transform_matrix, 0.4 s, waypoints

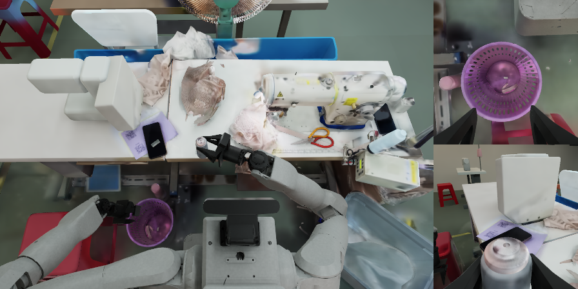R 420 112 162, 37 93 -3, 93 -37 0, 42. L 238 455 -238, -1 -40 -92, -100 3 0, 51. Camera 24 49 1002, 42 1 -91, 0 -100 -1
right matrix: 0.012 0.930 0.367 0.420 0.030 -0.367 0.930 0.112 0.999 0.000 -0.032 0.162; gripper: 0.042
left matrix: -0.026 -1.000 -0.010 0.238 -0.917 0.027 -0.397 0.455 0.398 -0.001 -0.918 -0.238; gripper: 0.051

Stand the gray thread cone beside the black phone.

right matrix: 0.015 0.928 0.373 0.421 0.030 -0.373 0.927 0.110 0.999 -0.003 -0.033 0.160; gripper: 0.027
left matrix: -0.017 -1.000 -0.008 0.242 -0.905 0.019 -0.425 0.447 0.425 0.000 -0.905 -0.220
